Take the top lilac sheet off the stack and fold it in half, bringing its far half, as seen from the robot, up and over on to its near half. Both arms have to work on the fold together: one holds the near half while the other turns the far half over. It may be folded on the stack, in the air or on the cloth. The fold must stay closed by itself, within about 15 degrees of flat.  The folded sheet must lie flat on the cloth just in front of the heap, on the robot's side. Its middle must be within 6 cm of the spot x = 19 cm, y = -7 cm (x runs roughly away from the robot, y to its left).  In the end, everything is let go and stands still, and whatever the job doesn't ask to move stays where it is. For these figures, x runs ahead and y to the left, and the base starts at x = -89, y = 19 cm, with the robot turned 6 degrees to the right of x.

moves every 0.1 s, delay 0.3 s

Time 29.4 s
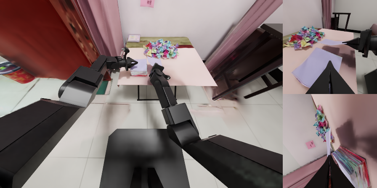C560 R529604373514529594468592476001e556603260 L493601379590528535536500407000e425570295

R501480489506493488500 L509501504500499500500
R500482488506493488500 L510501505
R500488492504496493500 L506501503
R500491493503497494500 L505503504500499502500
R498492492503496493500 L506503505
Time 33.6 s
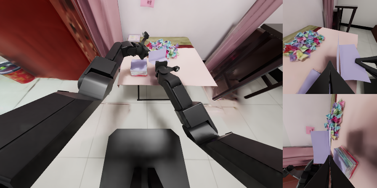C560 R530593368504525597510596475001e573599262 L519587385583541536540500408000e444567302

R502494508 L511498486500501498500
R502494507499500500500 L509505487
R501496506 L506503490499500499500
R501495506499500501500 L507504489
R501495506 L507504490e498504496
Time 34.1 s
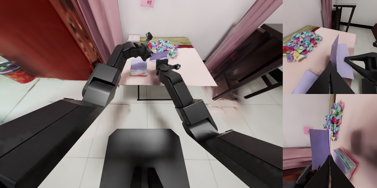C560 R532592370505529596512595471001e573598265 L522585380582543537540502408000e445575297

R501494506499500501500 L506504491498501499500e498503497
R500495506 L504507491
R500494506 L501507494
R501495506499500501500 L501507493
R501495505 L502509493499500500500
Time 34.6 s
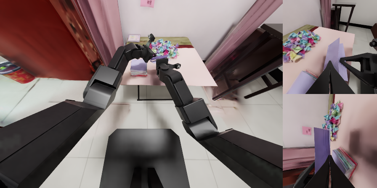C560 R532592371505531595512594469001e573597266 L525586377582544536539501408000e445576296

R500494505 L501507494
R500495504 L501504495
R500495504 L501504495
R500496504 L501504496
R500498502 L501504496
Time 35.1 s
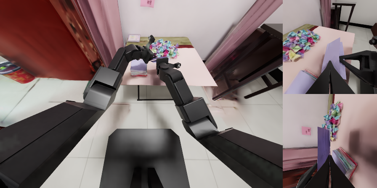C560 R532592371505532595512594468001e573597267 L525587376582544536539501408000e445577295

L501504496
L501501498
hold
hold
hold
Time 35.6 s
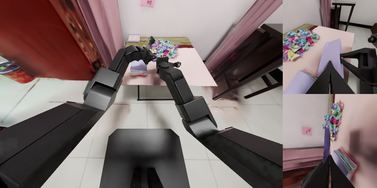C560 R532591372505532595511594468001e573597268 L525589375583544535539500408000e445578295

R502502500 L496491503
R503505500 L493484506
R507512504498501499500 L486479504500498499540
R511518508497502498500 L478477502501497499540
R515523517494504497500 L472479498503495498540
R517523525493506496500 L470489492501494499540
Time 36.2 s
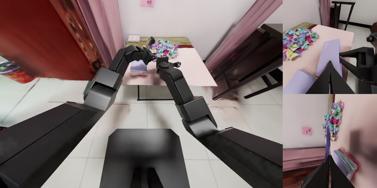C560 R532592373504532595511594468001e573596269 L524588374582546534539498408009e444579294

R514515521495505497500 L479497491500496499540
R509518519494505498500 L485494493501496499540
R510522522493506497500 L485490493501496499527
R512521525493506497500 L485491491502496498513
R513521525493506497500 L483496490501494499500
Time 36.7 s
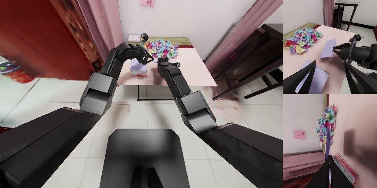C560 R538602381512541591511590458001e571593275 L514583372579546540546500411087e440583288

R515524524492506497500 L485496488500494499500
R512523521492505497500 L488494488501496499500
R511520517494504497500 L490493493501497499500
R509518513495503498500 L492494497501497499500
R508517510495503498500 L493496497
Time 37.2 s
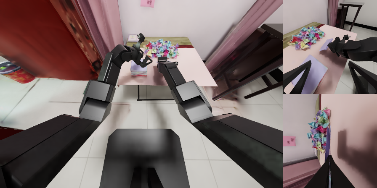C560 R543612393521551583508584447001e567586284 L509581366576545546552500415099e438588282

R506512508497503498500 L494499498
R503510505 L494499500
R502510502 L494498501
R503509500 L495498501
R503505501 L495499502
